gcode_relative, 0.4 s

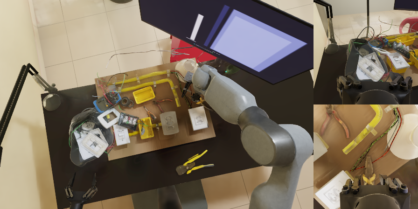R 539 -278 81, -6 -7 -100, 77 -64 0, 47. L 306 329 174, 80 -23 -56, -28 -96 0, 89. Camera 414 -28 1111, 13 -4 -99, -25 -97 0

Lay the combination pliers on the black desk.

T1 G91 G1 X-21.8 Y-30.4 Z0.0 A6.7 B-2.1 C3.2 S61.9
